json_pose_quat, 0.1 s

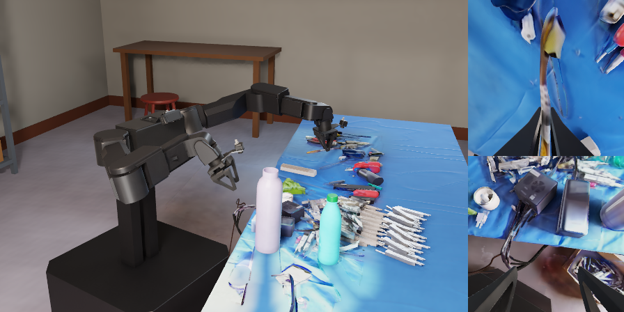R 551 -80 133, 54 28 -79, 46 -89 0, 67. L 577 570 73, 11 14 -98, 83 -56 1, 10. Base. Camera 1451 -1360 798, -54 77 -34, 82 58 0
{"right": {"position": [0.551, -0.080, 0.133], "rotation": [0.078, -0.919, -0.223, -0.314], "gripper": 0.067}, "left": {"position": [0.577, 0.570, 0.073], "rotation": [0.038, -0.878, -0.470, -0.080], "gripper": 0.010}, "base": [0.000, 0.000, 0.000]}

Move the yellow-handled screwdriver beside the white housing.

{"right": {"gripper": 0.068}, "left": {"position": [0.564, 0.566, 0.073], "rotation": [0.032, -0.908, -0.409, -0.080], "gripper": 0.000}, "base": [0.000, 0.000, 0.001]}
